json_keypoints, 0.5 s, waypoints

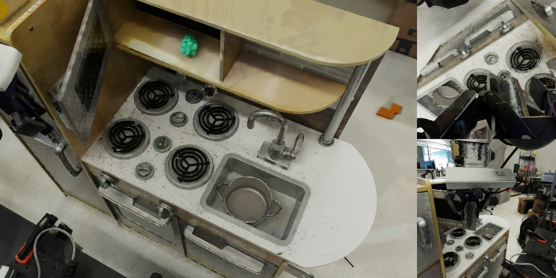R 478 197 341, 21 -14 -97, 51 86 -2, 41. Camera 282 -281 950, 45 26 -86, 50 -87 0
{"arm": {"points": [452.4, 214.7, 456.6, 462.2, 171.1, 341.2, 492.9, 223.6, 340.0]}}

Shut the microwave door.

{"arm": {"points": [505.6, 173.0, 446.1, 517.6, 127.4, 331.8, 552.8, 176.4, 331.8]}}
